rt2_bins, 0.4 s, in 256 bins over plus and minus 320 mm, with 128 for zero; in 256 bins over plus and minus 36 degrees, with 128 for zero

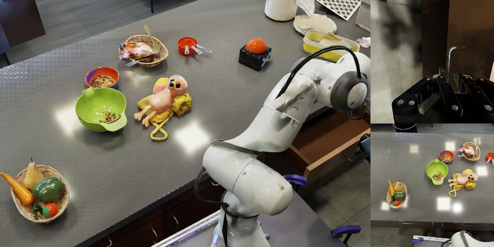R 31 -625 -95, 46 3 -88, 88 4 47, 23. Camera -443 454 1118, 58 -35 -73, -52 -85 0

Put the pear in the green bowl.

0 124 128 147 126 174 128 188
